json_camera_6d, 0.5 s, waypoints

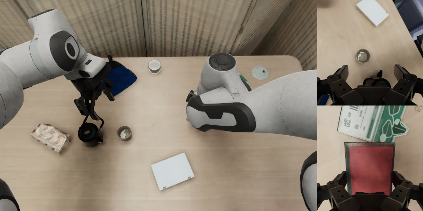R 174 22 876, 2 42 91, 87 43 -22, 81. L -183 10 745, 30 71 64, -41 70 -58, 85. Camera 880, -2 -42 -91
{"right": {"position": [0.174, 0.022, 0.876], "rotation": [0.486, -0.797, 0.358, 0.873, 0.432, -0.224], "gripper": 0.081}, "left": {"position": [-0.183, 0.010, 0.745], "rotation": [0.858, 0.089, -0.506, -0.414, 0.701, -0.581], "gripper": 0.085}}

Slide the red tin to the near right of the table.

{"right": {"position": [0.343, 0.120, 0.826], "rotation": [0.490, -0.794, 0.359, 0.871, 0.437, -0.223], "gripper": 0.070}, "left": {"position": [-0.183, 0.010, 0.745], "rotation": [0.859, 0.089, -0.505, -0.414, 0.701, -0.581], "gripper": 0.085}}
